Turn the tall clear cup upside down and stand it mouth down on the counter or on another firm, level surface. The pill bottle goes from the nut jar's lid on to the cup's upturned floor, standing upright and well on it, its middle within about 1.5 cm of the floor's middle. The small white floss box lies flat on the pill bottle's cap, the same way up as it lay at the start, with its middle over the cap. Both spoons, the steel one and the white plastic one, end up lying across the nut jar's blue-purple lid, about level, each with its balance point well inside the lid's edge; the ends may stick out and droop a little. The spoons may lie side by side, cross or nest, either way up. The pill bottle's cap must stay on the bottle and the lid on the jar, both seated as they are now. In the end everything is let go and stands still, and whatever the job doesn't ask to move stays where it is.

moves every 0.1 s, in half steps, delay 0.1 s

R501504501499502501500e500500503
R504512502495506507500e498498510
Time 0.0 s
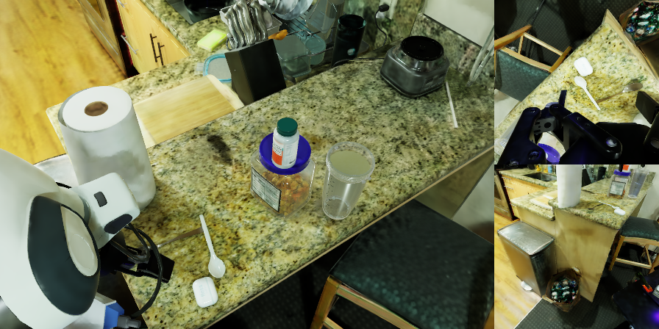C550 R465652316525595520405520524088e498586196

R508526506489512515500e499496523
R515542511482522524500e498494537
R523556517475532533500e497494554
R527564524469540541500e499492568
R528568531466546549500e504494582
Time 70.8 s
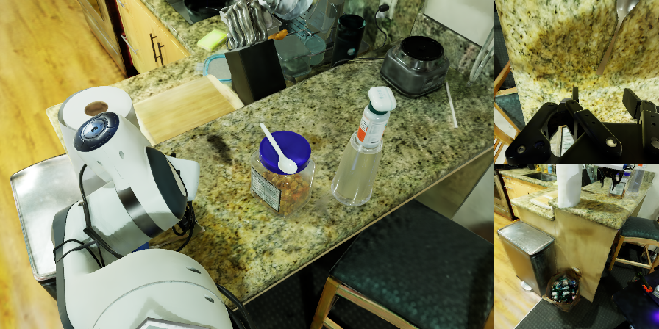C550 R472683359523595521441496581061e499590238

R441530491496522496500
R441538491496524496500
R435546490495526497500
R452534497496520496500
R470544502498518494500
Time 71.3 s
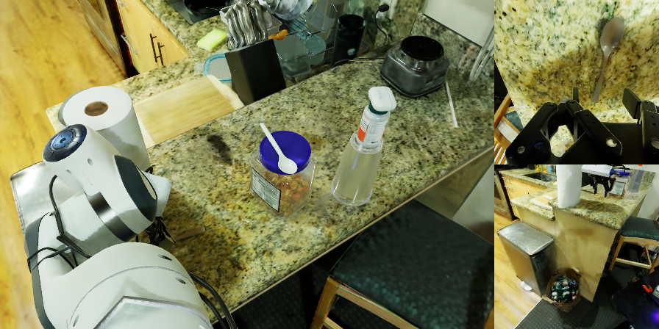C550 R459691356523596515449498586061e496592243

R488548508499516496500
R495550510500514494500
R497540511502510496500
R498534515503508497500
R500528516504506496500
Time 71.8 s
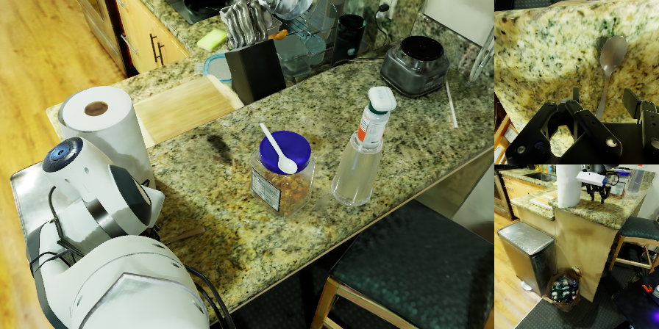C550 R458700355525596512453501588061e495595248

R503522516504506496500
R505520514504506496500
R506518516506506498500
R508518515506506498500
R508518515506506498500
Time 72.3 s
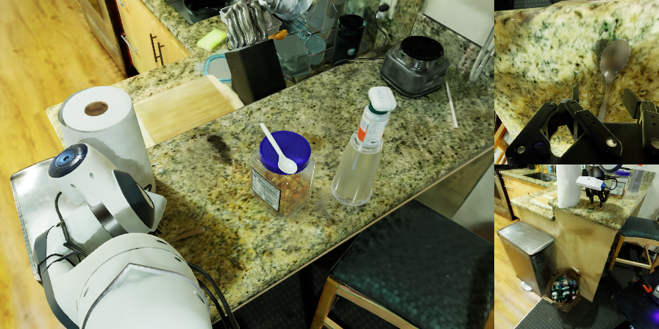C550 R459704356525596512454501589061e495596250

R508518512504506496500
R505514509504506496500
R504508507504506496500
R504504507506506498500
R504500507506506498500
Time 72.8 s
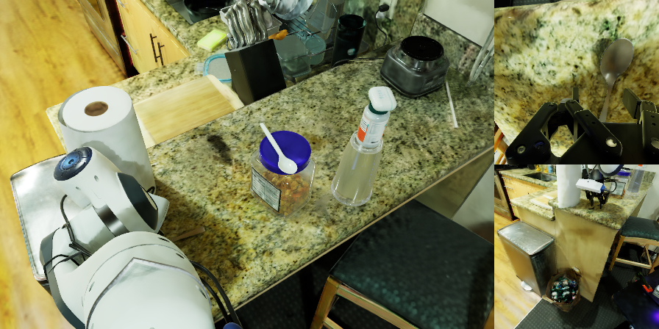C550 R459707357525596511454502589061e495597252

R504500507506504498500
R504500507506504498500
R502500506503504497500
hold
hold
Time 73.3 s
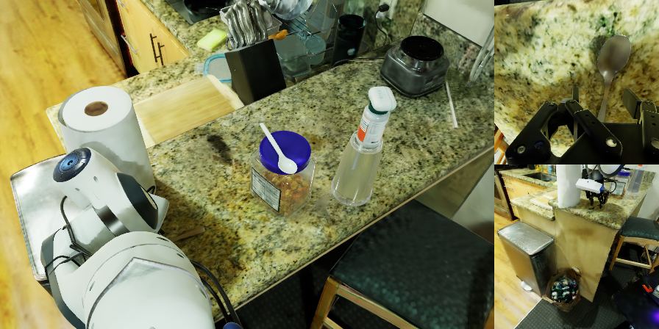C550 R460706358526596513456500590061e495597252

hold
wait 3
R497498505500502500500
R497498511
R496498514500504500500
R497500511
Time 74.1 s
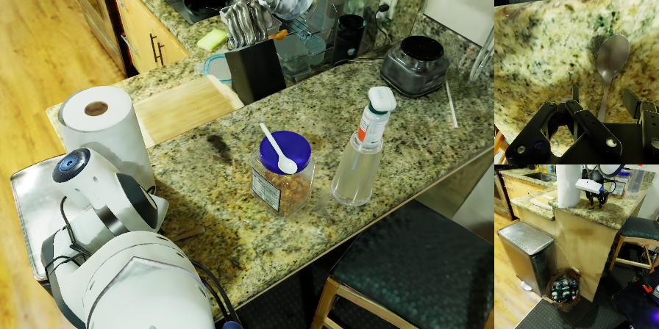C550 R459706358526596513457499590061e495597252

R498500510
R500500506
hold
hold
hold
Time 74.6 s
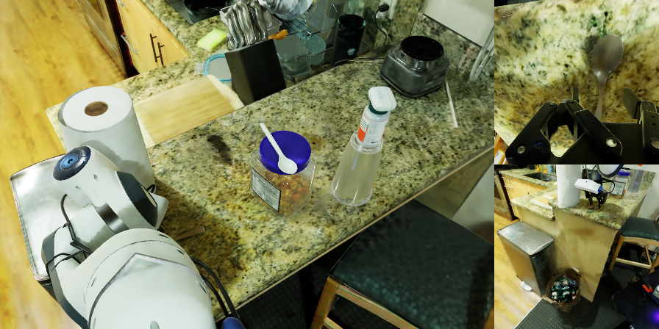C550 R459707359526596513457499590061e495598253

hold
hold
hold
hold
hold
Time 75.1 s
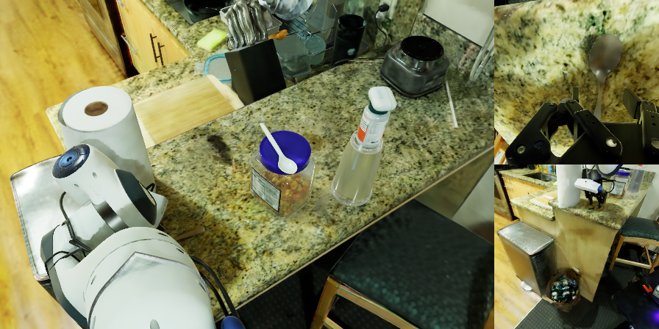C550 R459707360527596513458500591061e494598254

R501500499500500500460
R500500500500500500460
R500500500500500500460
R500500500500500500460
R499500499500500500464
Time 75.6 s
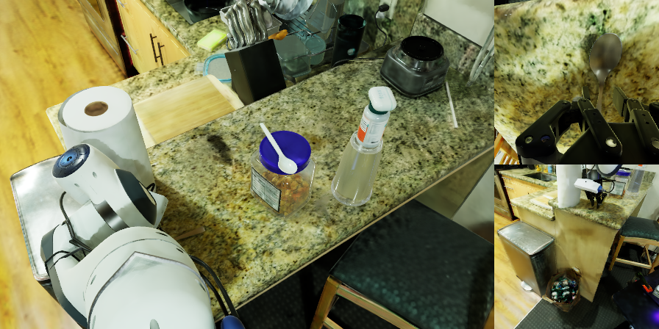C550 R459707360527595512458500591026e494598254

R500500500500500500474
R500500500500500500484
R500500500500500500494
R500500500500500500495
R500500500500500500495
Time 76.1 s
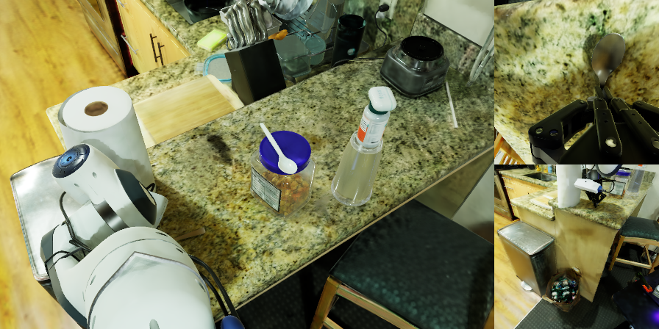C550 R459707360527595512458500591005e494598253

R500500500500500500495
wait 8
R500476500
R500452500500498500495
R521414511500482500495
R541386519500464500495
R562374525499450501495
R574374526497444503495
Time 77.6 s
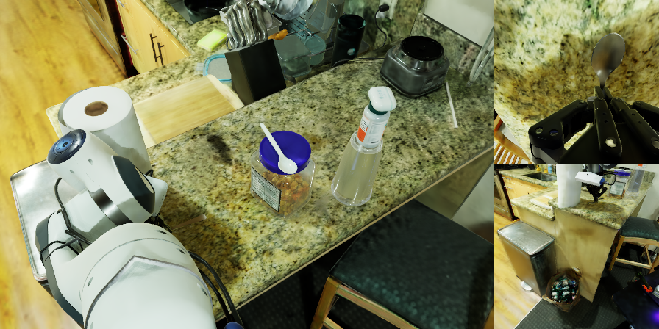C550 R463694364527595517448500585005e496596250

R578382524496442504495
R575388524496440504495
R574394526496438504495
R571398528497438503495
R577406533497438503495
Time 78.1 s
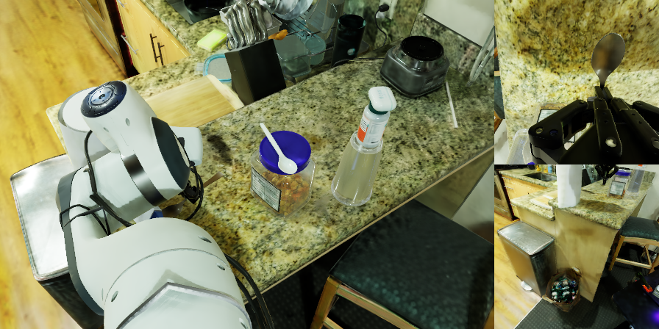C550 R478673372519595524422500562005e501592244

R581412537497438503495
R583430539497442503495
R580444542497448503495
R571456538497452503495
R568468544497454503495
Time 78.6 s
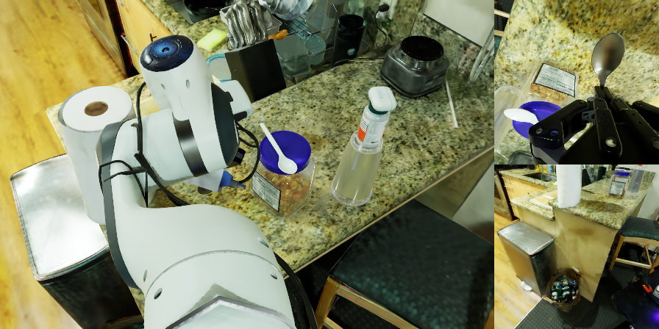C550 R494659379512595528406501534005e505592243

R568474549498456504495
R572478554498456504495
R553486544498466504495
R555484544498466504495
R557482546501464504495
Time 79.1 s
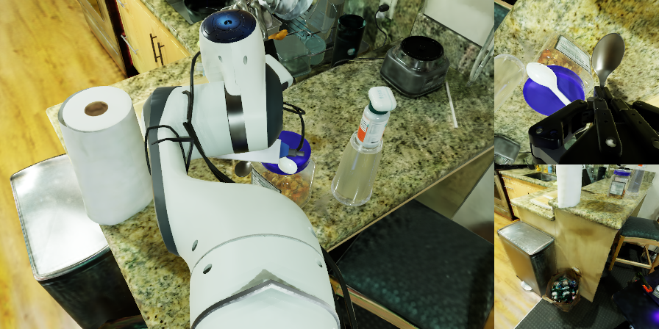C550 R507655386506596529401502514005e509594248

R568478552501460504495
R554482543501468504495
R560484543500466506495
R563484543500460506495
R564484545502460506495
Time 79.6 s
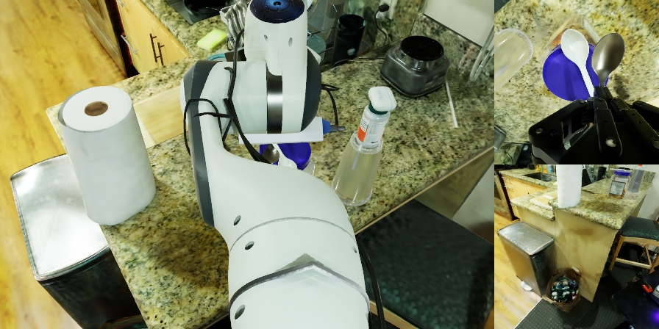C550 R519653393501596528400502495005e514599255

R567500534502456506495
R561514523502456506495
R550522514502458506495
R531526510502470506495
R512526508502480506495
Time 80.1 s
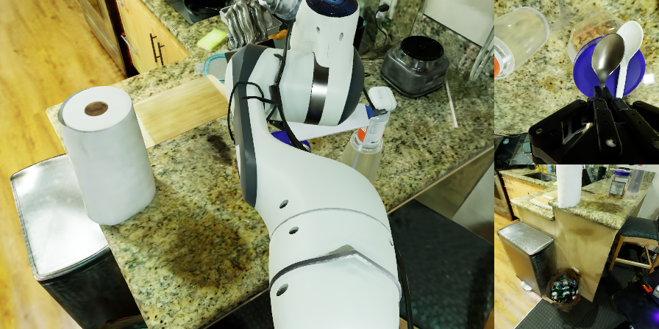C550 R531656396494596527404502473005e519603260

R500522506502486506495
R495518507505490506495
R495514507505490506495
R500514506507492505495
R500516506507492505495
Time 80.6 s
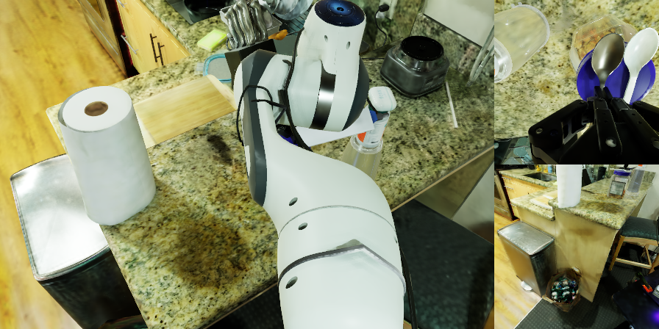C550 R531661396493597525405501470005e520604261

R501516504508494503495
R501514504508494503495
R503508503508494503495
R501502501507494505495
R503500503507494505495
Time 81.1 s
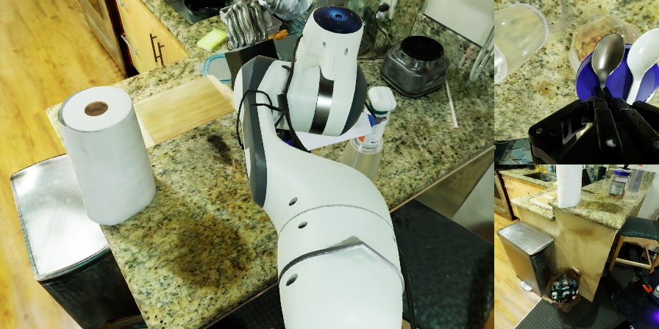C550 R531663397493597525405501470005e520605261

R503498503508494503495
R501498501508494503495
R501498499507496505495
R500498494
R499496493
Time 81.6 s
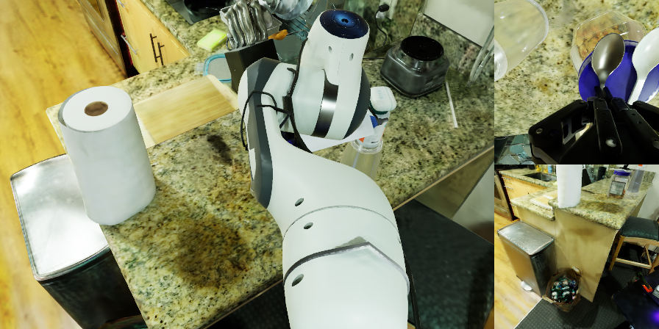C550 R531663398490596528405499468005e521604261

R499498493
R498498494
R497498497
hold
hold
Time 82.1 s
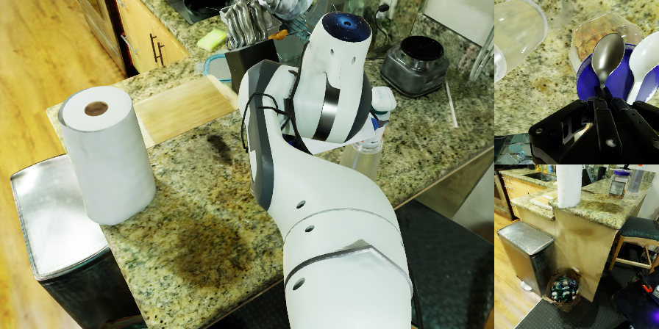C550 R531663396490595528406500467005e521603259

hold
hold
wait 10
R501500504500500500529
R501500504500500500529
R501500504500500500526
